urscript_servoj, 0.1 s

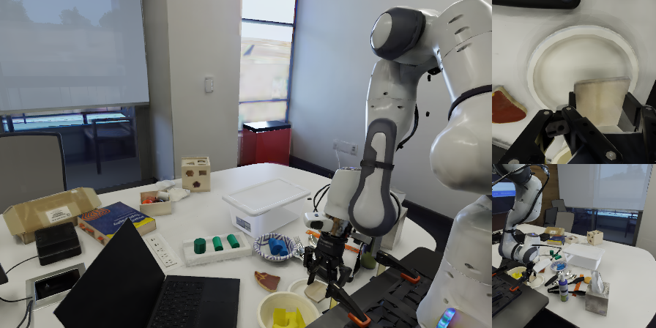R joints -33 43 7 -152 -44 190 -75, 312 -7 55, -3 23 -97, -100 -1 3, 57. Camera -87 588 664, 73 -59 -34, -61 -79 3
servoj([-0.5675, 0.7529, 0.1299, -2.6499, -0.7731, 3.3099, -1.3082])
rq_move(88)

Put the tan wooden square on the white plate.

servoj([-0.5131, 0.8358, 0.0947, -2.5611, -0.7771, 3.3302, -1.3404])
rq_move(204)
